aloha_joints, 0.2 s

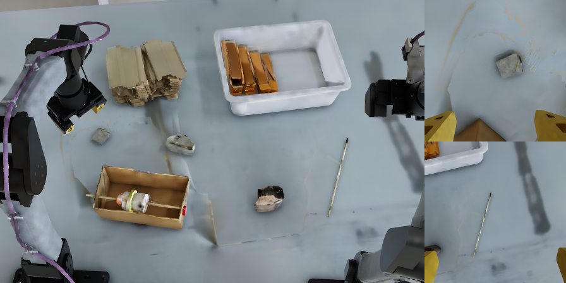R joints -12 78 97 -82 -6 -10, 281 -353 304, 47 1 -88, -1 -100 -1, 93. L joints -3 102 86 -68 -3 -48, 351 300 126, 10 4 -99, 71 -70 4, 60. Camera -271 -20 1053, 52 2 -85, 4 -100 0
[-0.047, 1.782, 1.502, -1.190, -0.047, -0.844, 0.64, -0.212, 1.354, 1.700, -1.434, -0.109, -0.181, 1.00]

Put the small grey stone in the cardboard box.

[-0.063, 1.863, 1.537, -1.189, -0.034, -1.007, 0.64, -0.212, 1.354, 1.700, -1.434, -0.109, -0.181, 1.00]
